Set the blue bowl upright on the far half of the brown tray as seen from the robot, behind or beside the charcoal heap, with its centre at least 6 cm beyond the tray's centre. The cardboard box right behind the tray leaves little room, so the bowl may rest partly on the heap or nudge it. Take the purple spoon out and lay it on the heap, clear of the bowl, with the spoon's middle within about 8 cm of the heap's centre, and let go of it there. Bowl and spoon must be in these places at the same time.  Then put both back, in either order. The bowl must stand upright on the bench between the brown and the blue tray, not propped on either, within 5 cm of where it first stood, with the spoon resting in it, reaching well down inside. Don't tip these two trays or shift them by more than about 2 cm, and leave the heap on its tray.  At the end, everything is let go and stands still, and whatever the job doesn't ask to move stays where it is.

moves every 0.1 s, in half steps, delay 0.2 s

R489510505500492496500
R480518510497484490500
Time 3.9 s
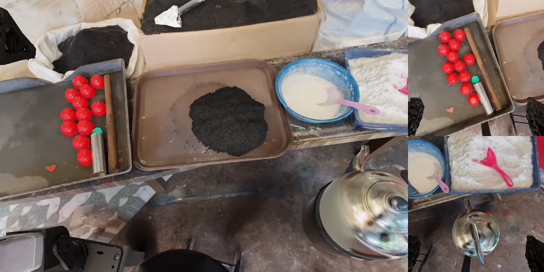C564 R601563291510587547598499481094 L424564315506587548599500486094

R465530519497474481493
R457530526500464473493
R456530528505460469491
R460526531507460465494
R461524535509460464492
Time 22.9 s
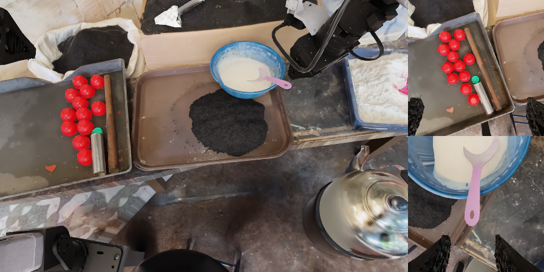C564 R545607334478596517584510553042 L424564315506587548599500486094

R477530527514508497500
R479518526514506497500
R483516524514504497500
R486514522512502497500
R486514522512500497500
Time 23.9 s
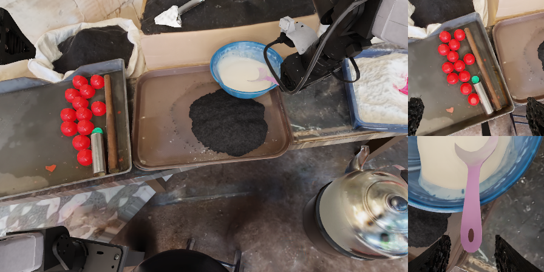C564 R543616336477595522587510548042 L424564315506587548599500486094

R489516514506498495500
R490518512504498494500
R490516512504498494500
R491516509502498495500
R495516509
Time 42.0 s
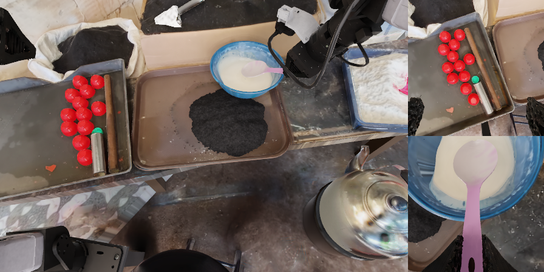C564 R542611340470592525572504570019 L424564315506587548599500487094

R504542485487494495490
R504544485487494495490
R502540486487496497490
R501528488490496498490
R502514490493498499490
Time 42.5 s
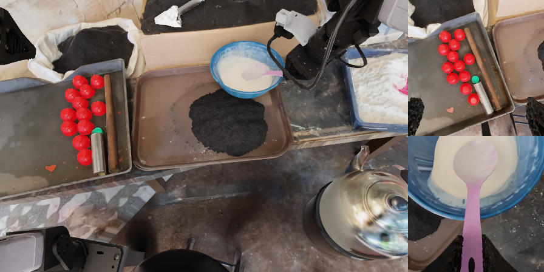C564 R542614340471593522571505571019 L424564315506587548599500487094

R501504493
hold
hold
hold
R499500503501500502520
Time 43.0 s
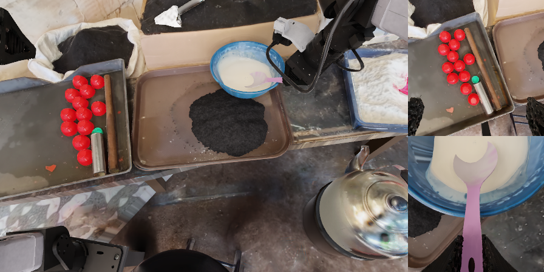C564 R543616338472594518570507571019 L424564315506587548599500487094

R499498503501500502520
R499498503501500502517
hold
hold
hold
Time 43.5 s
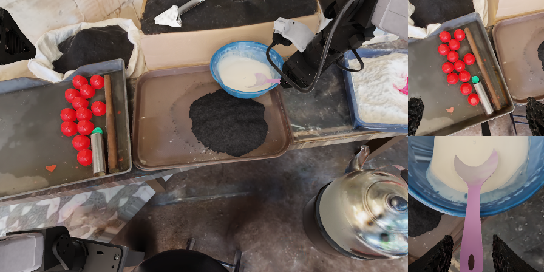C564 R543616338472594518570507571038 L424564315506587548599500487094

R501474502
R504448498
R495422494507494492500
R485410483510488484500
R474436475514480473505
R463458469516476465505
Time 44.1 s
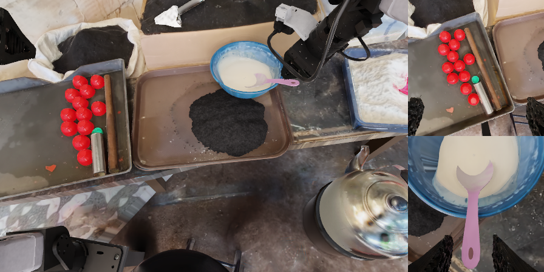C564 R542606340472593522568503573038 L424564315506587548599500487094

R461480470518474460500
R465480479524474459500
R472478485529476459500
R476476487532476460500
R473470495536476460500
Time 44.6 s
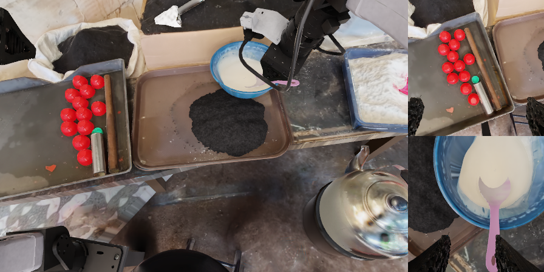C564 R530606334486596524551487585042 L424564315506587548599500487094

R473458504541476465500
R485454510536484473500
R491454513534488479500
R496454515533490481500
R495456512531490482500
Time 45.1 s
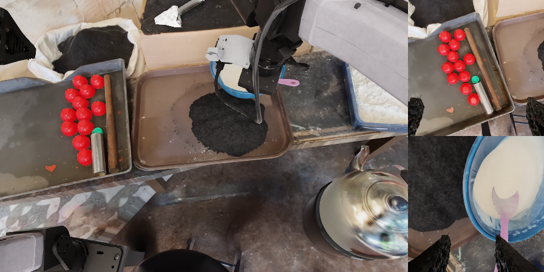C564 R522608332499594533532469590042 L424564315506587548599500487094

R490456507528490484500
R491454509526494489500
R494454510526494489500
R495456509526494489500
R493458508526494489500
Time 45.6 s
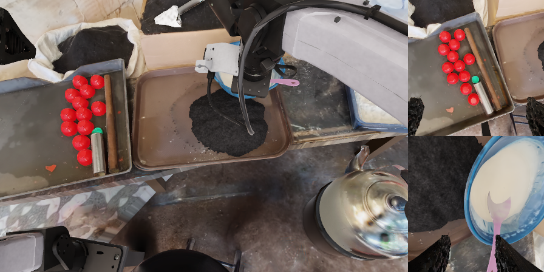C564 R519608331505592540521460589042 L424564315506587548599500487094

R496458506523496493500
R502454508521500497500
R507454510520502499500
R508454512518504500500
R507454510518504500500
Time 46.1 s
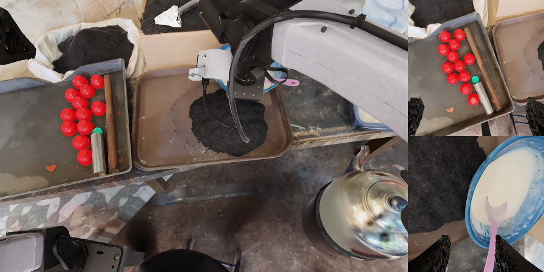C564 R517608331507590543515457589042 L424564315506587548599500487094

R509454509518504500500
R506458508516502501500
R503470505512502501500
R499488503
R498506501
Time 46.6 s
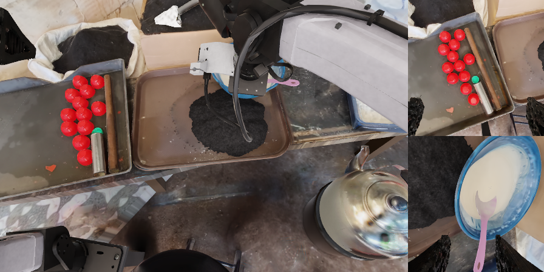C564 R519602332507587550517450585042 L424564315506587548599500487094

R499510498
R499510498
R499508498
R499508498
R498506501
R498506501
R498506501
R498506501
R498506501
R497524504494500501500
R496544506492500502500
R496572511486500503500
R495594513481498503500
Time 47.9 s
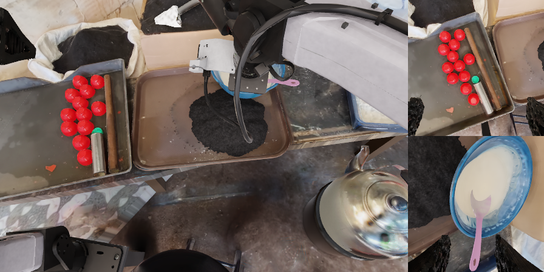C564 R518602333508586550517449584042 L424564315506587548599500487094

R497594513481498503500
R502584513484500503500
R505566515487500504500
R506556517489500505500
R507554514488500503500
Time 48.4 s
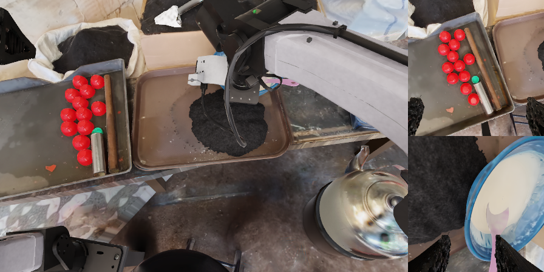C564 R516615334507590544516456588042 L424564315506587548599500487094

R508550512490500503500
R507546510492500502500
R510540511492500502500
R510542511492500502500
R512544512492500502500
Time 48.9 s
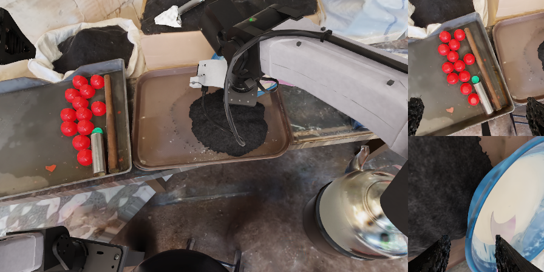C564 R516619335506590542516457589042 L424564315506587548599500487094

R512542512494500501500
R512536507494500501500
R512532505493500499500
R513530503493500499500
R513528503493500499500
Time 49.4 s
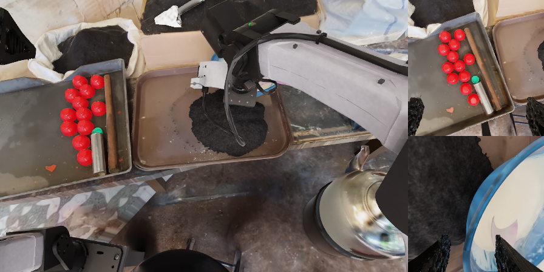C564 R516622337506590542517457589042 L424564315506587548599500487094

R511526504494500501500
R513526503494500501500
R512524501493500499500
R509518500
R502508499
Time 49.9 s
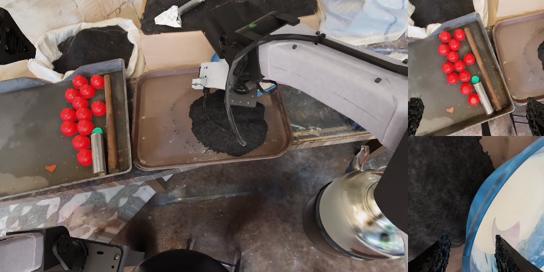C564 R517624337506591541517459590042 L424564315506587548599500487094

hold
R497494499
R499494498
R499494498
R499494498
R499494498
R499494498
R499494498
R499494498
R499494498
R497494499501500502460
R498494501501500502460
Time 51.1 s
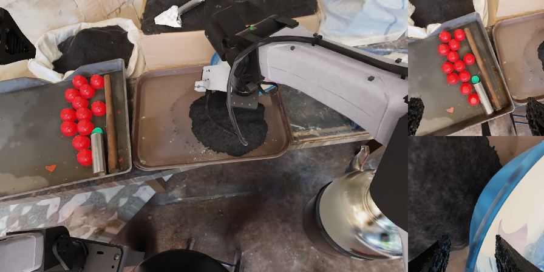C564 R518626337506592539517460590042 L424564315506587548599500487094

R498494501501500502479
R498494501501500502493
R498494501501500502493
R499494503501500502493
R500470500505500497493
R501444497508500494493
R501426497513500491493
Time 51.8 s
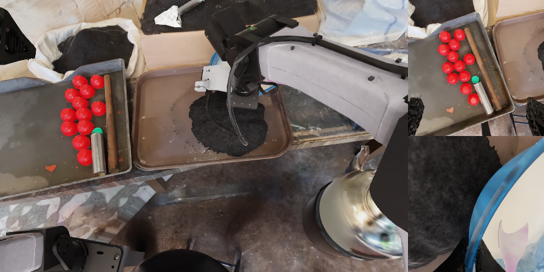C564 R518626337506592539517461591008 L424564315506587548599500487094

R503410501518502491493
R500416509522502494493
R497420517525502497493
R498424523526502498493
R500426527527504500493
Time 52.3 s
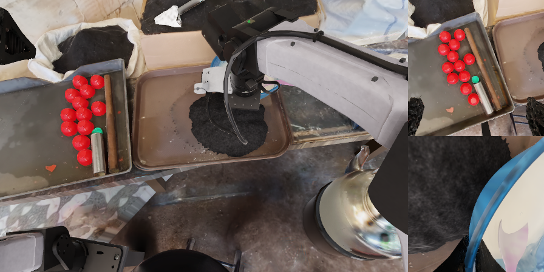C564 R518624333510594534514465593008 L424564315506587548599500487094

R498426528527504500493
R499426530528504502493
R498428528526502503493
R498440523521502503493
R496464520516502501493
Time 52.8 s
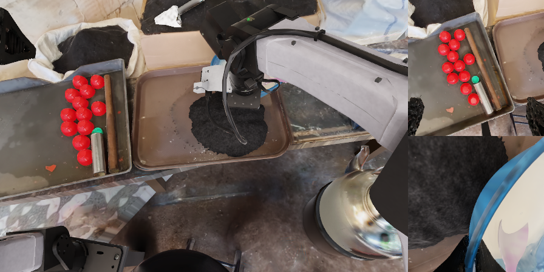C564 R519619334511592538513461591008 L424564315506587548599500487094

R494492514509502500493
R495512507
R495516504
R497518504
R499518503
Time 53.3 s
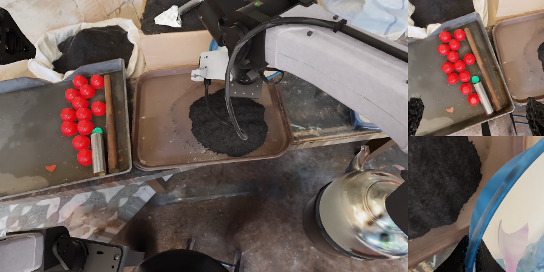C564 R518612336511588545514454587008 L424564315506587548599500486094

R499518503
R500518500
R502518499
R501518497
R501518497
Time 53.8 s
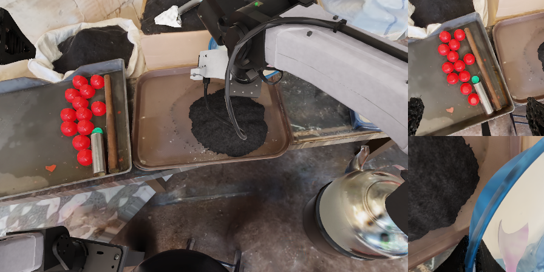C564 R518612336510588546515453587008 L424564315506587548599500486094

R530518492
R557518485
R582514477
R599482476
R599444489509498509493
R565430501515496513493
R561442497513494509493
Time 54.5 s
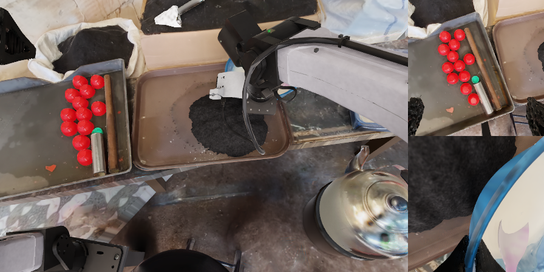C564 R530623331516591539514459590008 L424564315506587548599500486094

R561462488508490507493
R575476476504490507493
R562476481503492505493
R557478490505494506493
R544482494508492507493
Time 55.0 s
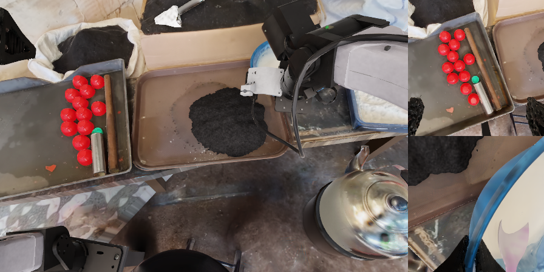C564 R547620328515590540517458589008 L424564315506587548599500486094

R540490491509490509493
R539490490508490507493
R527482496508492507493
R513482503509492509493
R503482505511492508493
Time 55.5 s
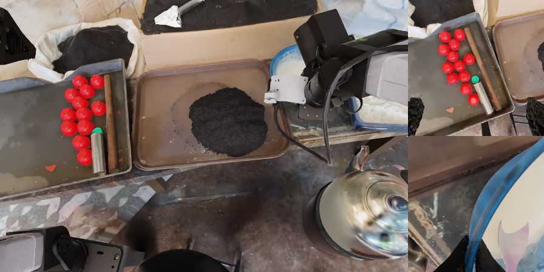C564 R556623326515590540516458589008 L424564315506587548599500486094

R501486502509492509493
R504488498508492507493
R504488500506494508493
R504488503508494507493
R504488503509494509493
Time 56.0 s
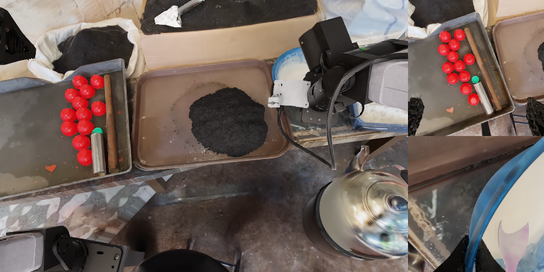C564 R557626326514590541515457589008 L424564315506587548599500486094

R503486501506494508493
R502482499506494508493
R501476502506494508493
R498476501506494508493
R500476500505496506493
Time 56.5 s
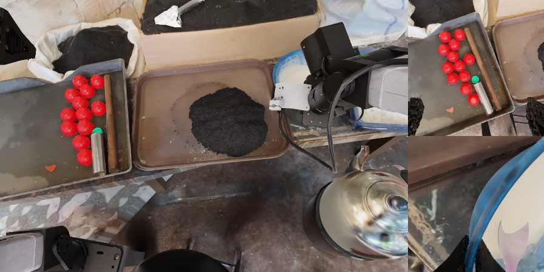C564 R557628327514590542515456589008 L424564315506587548599500486094

R500476500505496506493
R500478500505496506493
R498482501504496505493
R498490501
hold
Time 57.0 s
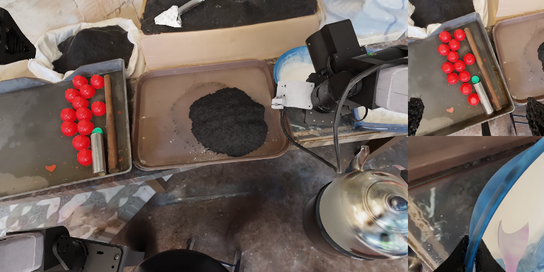C564 R557626327511589544515455588008 L424564315506587548599500486094

R497504499
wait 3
R501508502
R504514503
R504520505
R504518505
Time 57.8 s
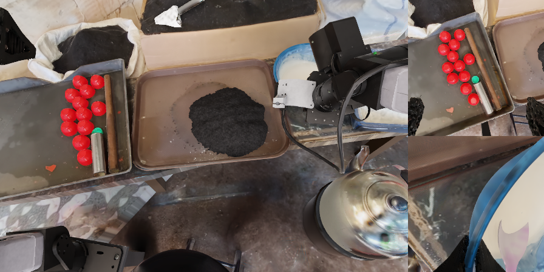C564 R557625327510589545514454588008 L424564315506587548599500486094

R504520505
R502526504
R501530502
R502526499
R501524502
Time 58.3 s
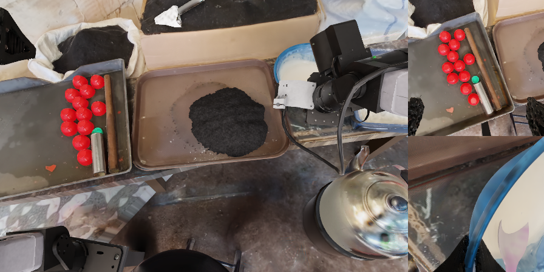C564 R558626327509588546515453587008 L424564315506587548599500486094

R501522502
R501522502
R502522499
R502522499
R502522499495500498493
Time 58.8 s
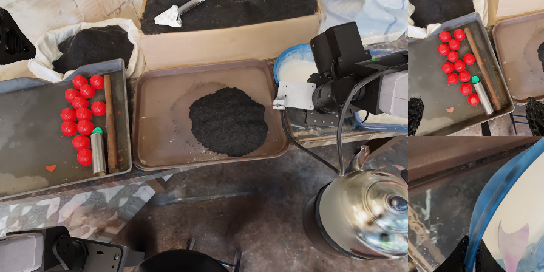C564 R557626327509588547515452587008 L424564315506587548599500486094

R502520499
R501514497
R502504499
hold
hold
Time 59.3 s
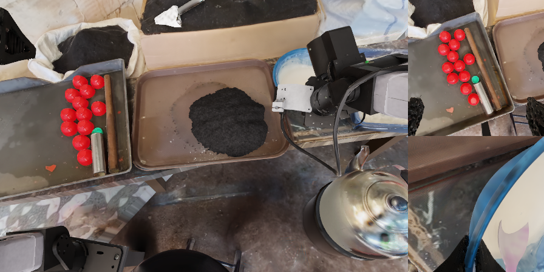C564 R558629327510589545514454588008 L424564315506587548599500486094

R500498500500500500535
R500498500500500500535
R500500496498500501525
R504506485493500499500
R505508482490500498500
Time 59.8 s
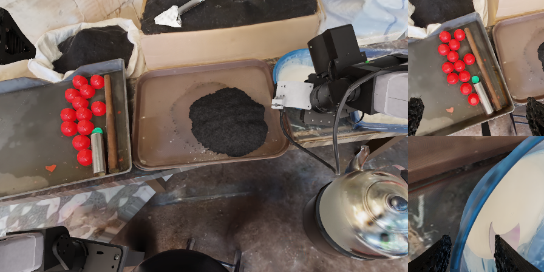C564 R557628330509587548515451586041 L424564315506587548599500486094

R505508482490500498500
R501488475490500498500
R501466470493500499500
R498426463
R493392459
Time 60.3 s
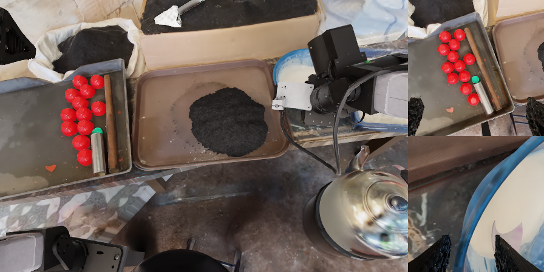C564 R558628328510589545514454588041 L424564315506587548599500486094

R489374454
R490380447
R489412445492502497500
R491440446487502497500
R496474455487502497500
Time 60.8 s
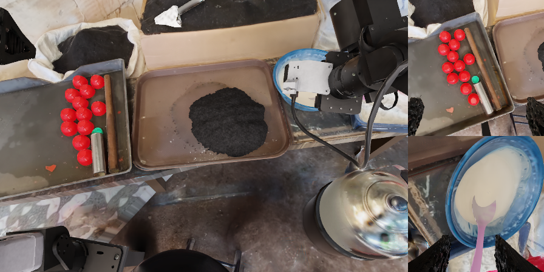C564 R557605324508586550514449585041 L424564315506587548599500486094

R497492466490502498500
R494496474493502499500
R493494481
R492494484
R491492487
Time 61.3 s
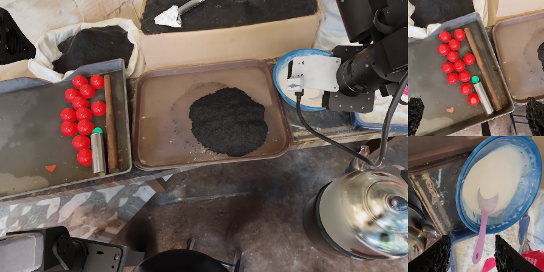C564 R558602320510589545514454588041 L424564315506587548599500486094

R491492491
R496492495
R499496498
hold
hold
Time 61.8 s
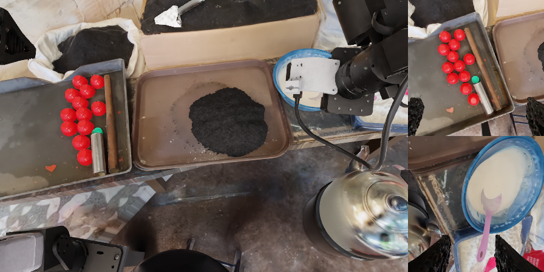C564 R557601318510589545515454588041 L424564315506587548599500486094

hold
hold
hold
hold
hold
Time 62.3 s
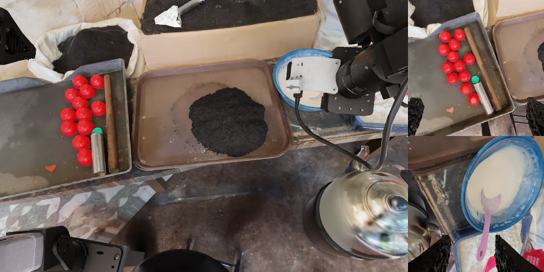C564 R557601318510589545515454588041 L424564315506587548599500486094

hold
hold
hold
hold
hold
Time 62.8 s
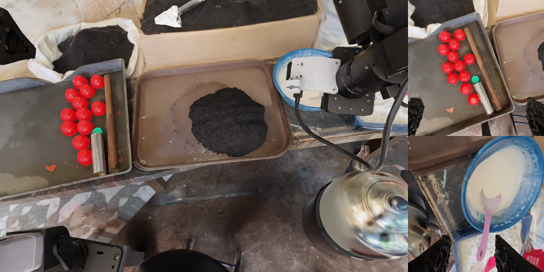C564 R557601318510589545515454588041 L424564315506587548599500486094

hold
hold
hold
hold
hold
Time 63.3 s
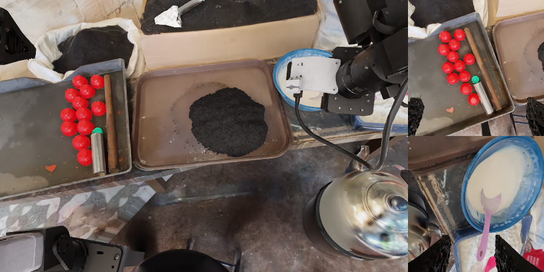C564 R557601318510589545515454588041 L424564315506587548599500486094

done
